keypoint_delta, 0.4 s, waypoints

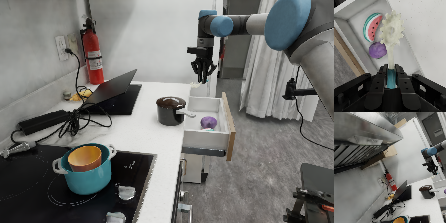R 170 323 988, -1 100 -1, -80 0 61, 12. Camera 614, 0 45 89, 100 0 0

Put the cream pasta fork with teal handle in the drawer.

R548505525492500510511500495
